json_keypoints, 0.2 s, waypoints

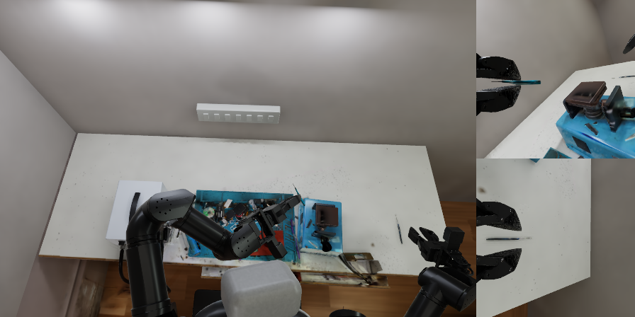R 391 -642 136, 73 0 -69, 0 -100 1, 31. L 457 -160 266, 63 -69 -36, 8 51 -85, 7. Camera 65 32 1353, 45 3 -90, 5 -100 -1
{"right": {"points": [303.7, -641.5, 218.8, 390.9, -616.4, 136.2, 391.1, -667.3, 136.7]}, "left": {"points": [382.2, -76.9, 309.3, 458.5, -152.9, 254.7, 456.4, -166.8, 277.7]}}

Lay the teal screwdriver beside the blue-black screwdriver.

{"right": {"points": [303.7, -641.8, 219.0, 390.9, -616.0, 136.4, 391.1, -668.3, 136.8]}, "left": {"points": [382.7, -79.5, 310.2, 458.7, -157.9, 259.6, 457.0, -168.1, 276.7]}}
